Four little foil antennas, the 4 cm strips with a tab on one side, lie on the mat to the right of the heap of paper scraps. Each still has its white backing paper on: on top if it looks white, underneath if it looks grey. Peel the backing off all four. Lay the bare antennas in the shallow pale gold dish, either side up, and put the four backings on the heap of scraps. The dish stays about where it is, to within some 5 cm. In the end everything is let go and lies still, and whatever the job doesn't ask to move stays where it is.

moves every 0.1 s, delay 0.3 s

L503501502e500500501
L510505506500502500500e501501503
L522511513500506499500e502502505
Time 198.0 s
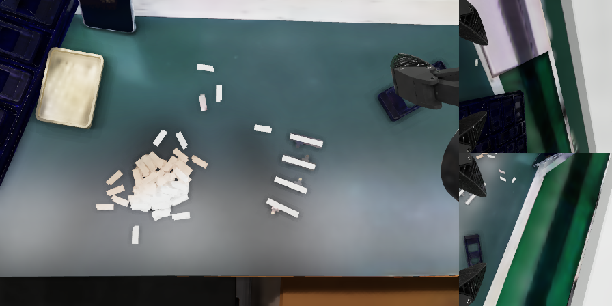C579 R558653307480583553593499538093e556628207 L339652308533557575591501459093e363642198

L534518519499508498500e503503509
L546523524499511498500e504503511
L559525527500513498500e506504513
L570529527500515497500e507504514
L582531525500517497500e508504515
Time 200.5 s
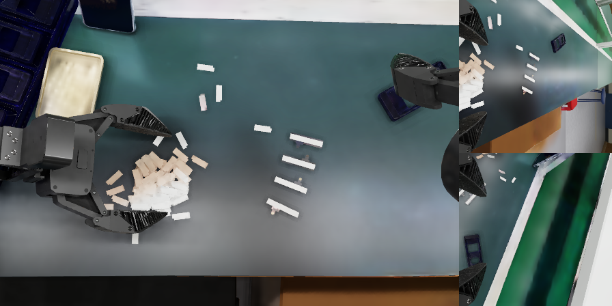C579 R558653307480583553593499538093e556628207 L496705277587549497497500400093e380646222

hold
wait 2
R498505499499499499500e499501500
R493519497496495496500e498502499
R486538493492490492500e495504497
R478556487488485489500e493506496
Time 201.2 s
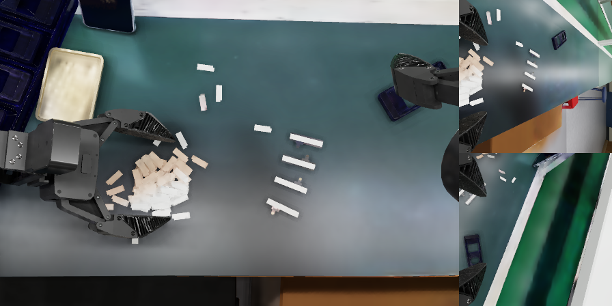C579 R558653307480583552592498538093e555628207 L497705277587550497497500400093e380646222

R470567480485480487500e491507494
R464574472483476486500e490508493
R460575464482474487500e489508492
R459572457483472487500e489508490
R460564455485472489500e489507489
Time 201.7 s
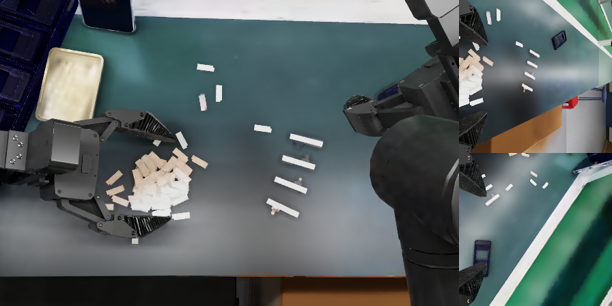C579 R548679300488595530576489564093e552631204 L497705277587550497497500400093e380646222

R464554456487475491500e491505491
R473540464490481493500e493504494
R483524476493488496500e495503496
R492510489497495499500e498501499
R498502498
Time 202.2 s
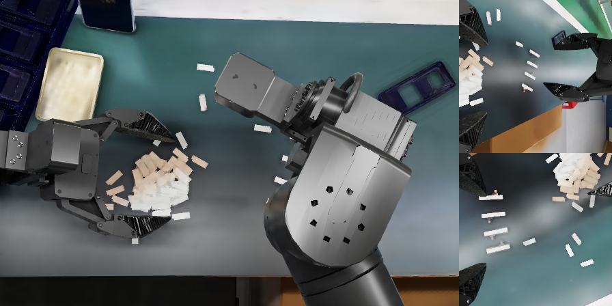C579 R531708281499600504539497592093e548633201 L497705277587550497497500400093e380646222

hold
hold
hold
R500501500500500500460 L500500500500500500460
R499502500500500500460 L500500500500500500460
R499502501500500500460 L500500500500500500460
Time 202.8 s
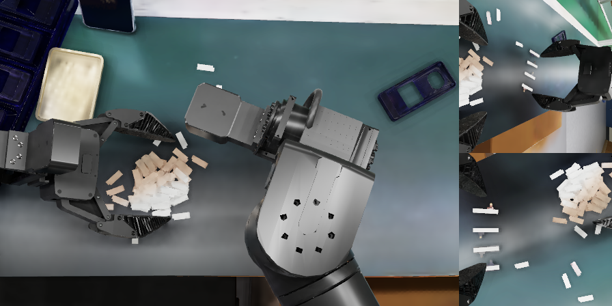C579 R529710278500600501535499594093e547634200 L497705277587550497497500400093e380646222

R499502501500500500460e506497506 L500500500500500500460
R499502501500501500462e507496506 L499500500500500500462e494498507
R500502501500500499472 L499500500500500500472e493497508
R499503501500500500485 L497502500501501501484
R501504500500500500495 L500500499500500500495
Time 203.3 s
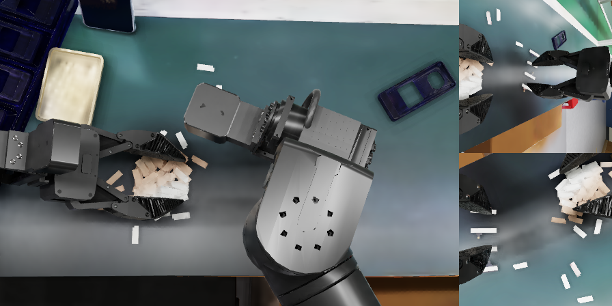C579 R529711278500600501536499593033e548633201 L497704277587549497497500400034e380646222

R500505500
R500505500e505497504
R500505500e506497505 Le494497507
R501504501 Le494497508
R500505500
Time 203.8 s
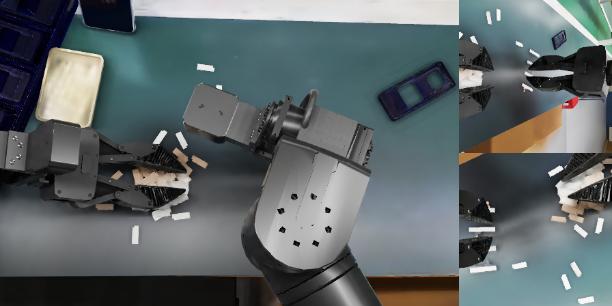C579 R528713278500600501536499593019e549633202 L497705277587549497497500400019e379646224

R500505499
R500503499
R500503499
R500503499
R500503499
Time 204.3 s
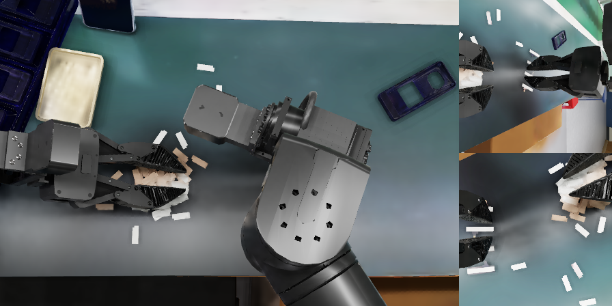C579 R529714279500600501535499594019e550632203 L497705277587550497497500400019e378645226

R500503499
R500503498
R500503498
R500503498
R500503498
R500503498
R500503498
R500503498
R500503498
R500503498
R500503498
R500500498
R499497498
R499497498
hold
R501500500500500500495
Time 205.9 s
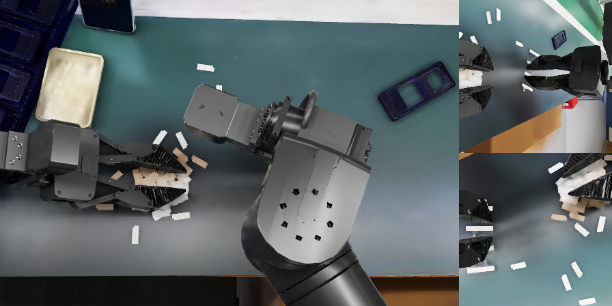C579 R528714279500600501536499593019e550632203 L497705277587549497497500400019e377645226

R501500500500500500495
R501500500500500500492
R500500500500500500493
R500500500500500500494
R500500500500500500495
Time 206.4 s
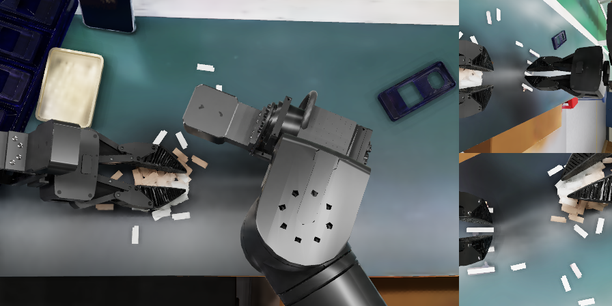C579 R528713279500600501536499593014e550632202 L497705277587549497497500400019e377645226

R500500500500500500495
R500500500500500500495
R500500500500500500495
R500500500500500500496
R499496499502497506505 L501501500
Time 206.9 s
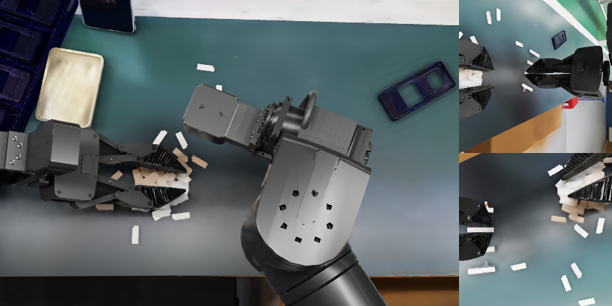C579 R528713279500600501536499593006e551631201 L497705277587549497497500400019e378645226

R498492499504494512500 L503503500
R498492498505493514500 L504504500
R493494498505494514500 L505503500
R490496496503494514500 L504503500e500498507
R489496497503494514500 L504503500e499498508
R495499498502497508500 L501503499
R496499498501497508500 L501504499
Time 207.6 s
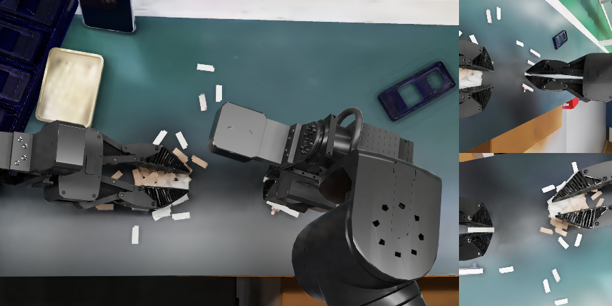C579 R523710278475596507522499597006e554627194 L498706277587549498497500400019e378645227

R488498499502495512500 L502504500
R495499500501497509500 L503503500
R495499499501497508500 L504501500
R491498499501496510500 L504502500e500498506
R492499500501496509500 L503502500e499498507
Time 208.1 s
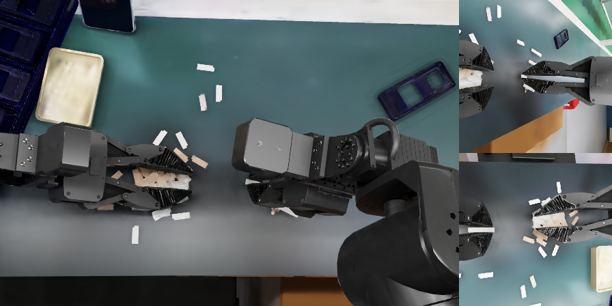C579 R518709277457590507514499599006e555626191 L499707277587550497497500400019e379645229

R493499501501497508500 L502503499
R492498501500497508500 L501503499
R493499500500497508500 L502503500
R493499501500497507500 L503501500
R495500500500498505500 L502501500
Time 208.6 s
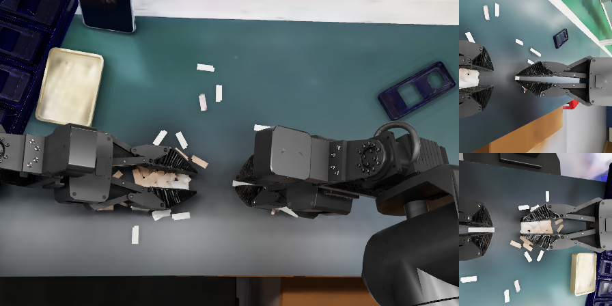C579 R513708277443582505507499600006e555626193 L500708277587550497497500400019e379644230

R495501501500500506500 L502500500
R495503500500500507500 L503501500e499498507
R496505500500500507500 L503501500e499497508
R496504500500501507500 L501502499
R496503500499501507500 L500502499
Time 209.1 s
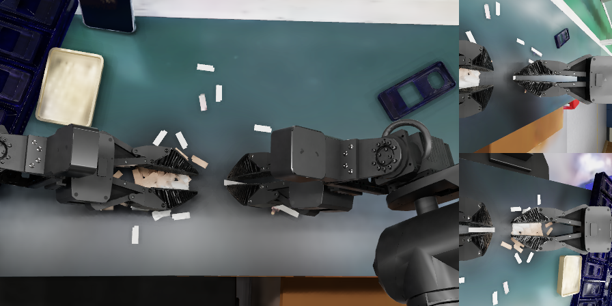C579 R510708277434575503504499600006e554628195 L501709277587549498497500400019e380644231

R497503500499500505500 L501501500
R497503501500500506500 L501501500
R496503501500500508500 L502501500
R496504501500501508500 L503501500
R496503502500501508500 L503501500
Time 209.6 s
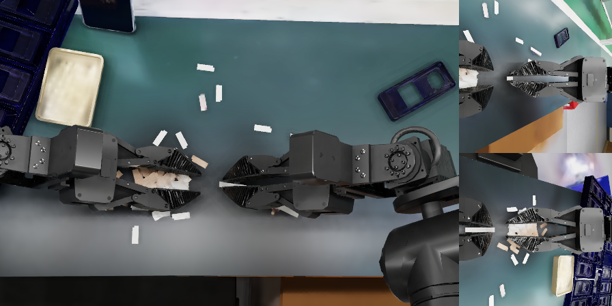C579 R509709277426567503504499600006e552630199 L501709277587550497497500400019e380644233

R496503500500500508500 L503501500e500498507
R497503501500500511500 L504501500e500497508
R496503502500501515500 L503502500
R497504503499501512500 L502503499
R498503503499501505500 L502501499
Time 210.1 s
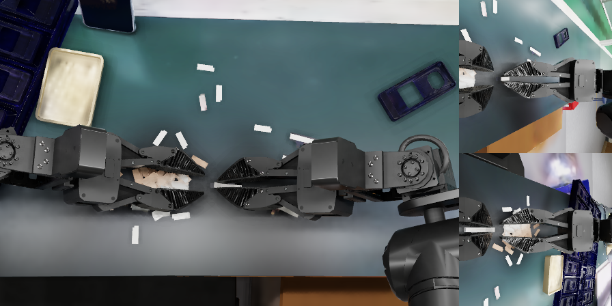C579 R507710276416554503503499600006e549633204 L503709277587549497497500400019e380643234

R500500503
hold
hold
hold
hold
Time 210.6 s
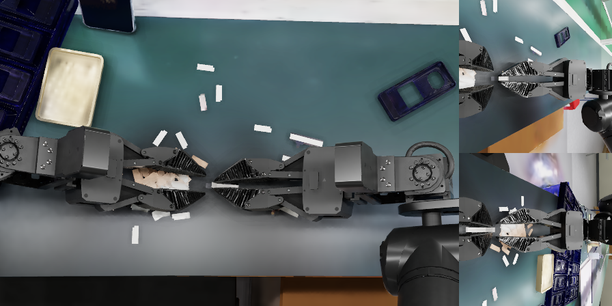C579 R506711277411545504504500600006e545636211 L503710277587550497497500400019e381643235

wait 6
L502502500
L503504500
L504504500
L504504501
L502502501500500500495
Re505497501 L500501501500500500495
Re505497501 L500500500500500500491
L500500500500500500492
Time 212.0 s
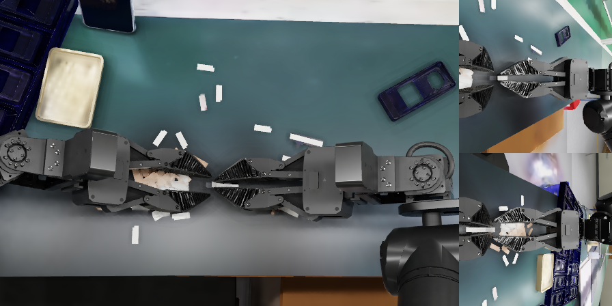C579 R506711277411545504504500600006e545636211 L505712277587549497497500400018e382643235

L500500500500500500494
L500500500500500500495
L500500500500500500495
L500500500500500500495
hold
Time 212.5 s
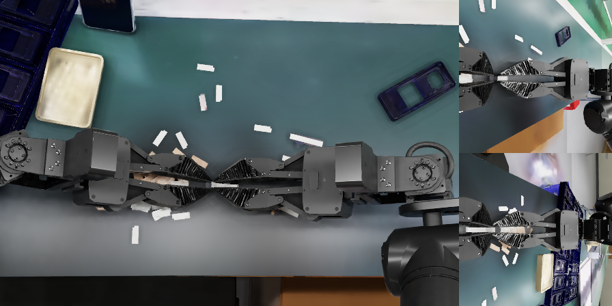C579 R506711277411545504504500600006e546635211 L505712277587549497497500400005e383643235

hold
R501497501500500497500 L500500500500500500505
R501494501500500494500
R501494500501500495500 Le497497506
R501494499501500496500 L499499500e496497507
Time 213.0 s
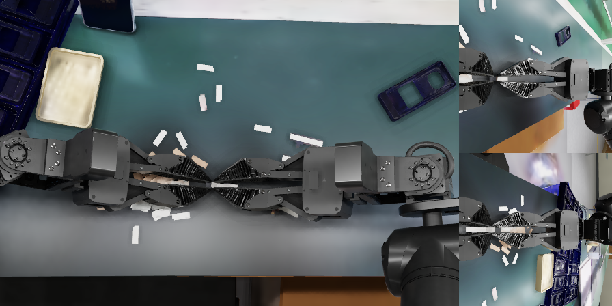C579 R506710277412547504505500600006e547635210 L505712277587549497497500400005e383643235

R501495499500500494500 L498499499
R501494499500499493500 L499497500
R501494499500499494500 L499497500
R501495498500499495500 L498498501
R501496499500500495500 L498498501
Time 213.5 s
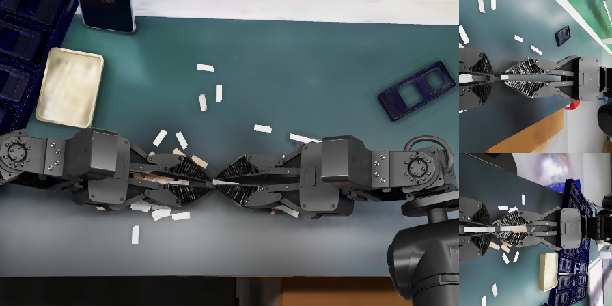C579 R507708277417556504505500600006e552631203 L505711277587549497496500400005e382643236

R501492499500500491500 L497494501
R501488498500499486500 L496490501
R500487499501499488500 L497491502
R499492498501499495500 L498495502e494497506
R500499498 L499499502e496497506
